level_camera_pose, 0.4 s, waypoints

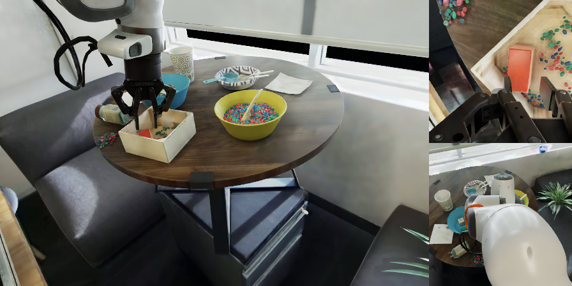R -196 307 513, -20 98 -8, 92 22 33, 37. Camera 379, -6 60 80, 99 10 0
R451577378480598492592522533037

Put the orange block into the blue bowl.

R450579380479598493592522534037
